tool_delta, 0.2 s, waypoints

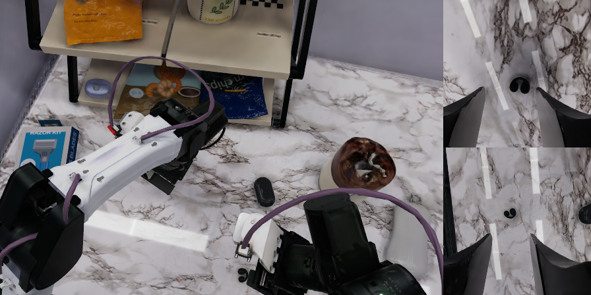R 71 627 56, -66 72 19, 30 3 95, 46. L -112 744 260, -41 90 18, 47 3 88, 58. Camera 777, 0 92 39, 100 0 0

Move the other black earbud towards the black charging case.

R500500500500500500501 L500502504498499498499
